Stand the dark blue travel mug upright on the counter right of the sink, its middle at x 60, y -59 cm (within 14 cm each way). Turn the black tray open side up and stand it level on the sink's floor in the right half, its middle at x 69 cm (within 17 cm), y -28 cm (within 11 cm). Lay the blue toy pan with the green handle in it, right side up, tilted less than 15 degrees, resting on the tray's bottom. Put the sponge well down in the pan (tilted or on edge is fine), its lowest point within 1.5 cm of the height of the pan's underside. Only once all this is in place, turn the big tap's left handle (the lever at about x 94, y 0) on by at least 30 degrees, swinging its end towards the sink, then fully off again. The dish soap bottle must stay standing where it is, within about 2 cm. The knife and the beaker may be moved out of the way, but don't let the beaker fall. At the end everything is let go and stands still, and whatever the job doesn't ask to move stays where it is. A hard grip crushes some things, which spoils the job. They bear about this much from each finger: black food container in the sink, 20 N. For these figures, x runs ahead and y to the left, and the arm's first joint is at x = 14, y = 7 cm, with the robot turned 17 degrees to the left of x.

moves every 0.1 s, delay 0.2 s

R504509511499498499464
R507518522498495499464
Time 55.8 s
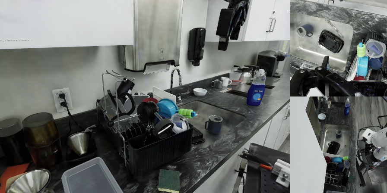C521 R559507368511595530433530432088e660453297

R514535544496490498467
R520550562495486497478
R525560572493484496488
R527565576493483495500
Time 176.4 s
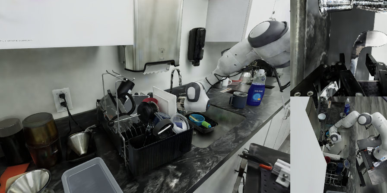C521 R517603498422518560485402510041e624507407

hold
R500498499
R501498498
R501498498
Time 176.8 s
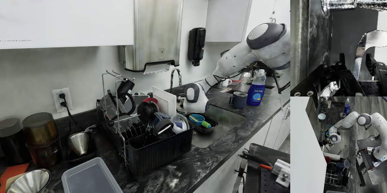C521 R516604499423518561485402511041e624509407

R501498498
R501498498
R501498498
R501498498
R501498498
R501498498500499500460
R501498498500500500460
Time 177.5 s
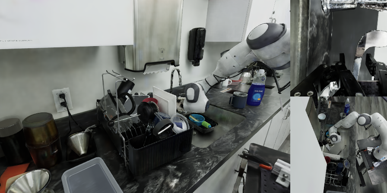C521 R516604499423518561485402510041e624509407

R501498498500500501463
R501499498500500501474
R502503497500500500483
R502503497500500500483
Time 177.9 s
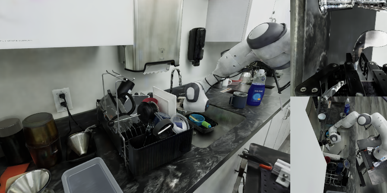C521 R516603499422517560485402510018e624508407

R502503497500500500483
R502503497
R502503497
R502503497
R502503497
R502503497
R502503497
R502503497
R502503497
R501503497
R501503497
R502503496500498500490
R502503495500496500490
R504503494500490500490
R505503492500485500490
R507503491500479499490
R507503491500476499490
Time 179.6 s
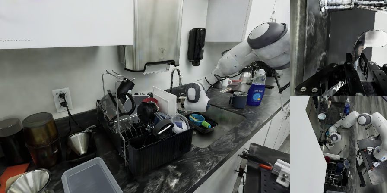C521 R517603498418517555486401509018e625508407

R508503491500473498490
R508503492500471498490
R508503493500471498490
R506503493500471498490
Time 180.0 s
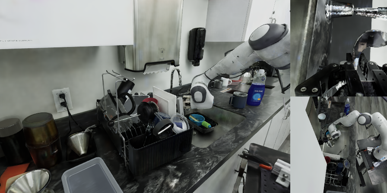C521 R520603496407516532485401504017e626509407

R504503494500473498490
R501503495501475500490
R499503495501480501490
R497503496501484501490
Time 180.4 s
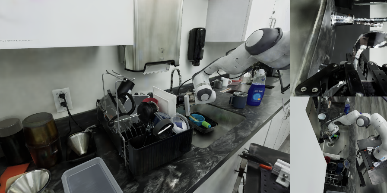C521 R524603495402518508482402501017e625512407

R495503496501489501490
R494503496501492501490
R493503496501494501490
R493503496501495501490
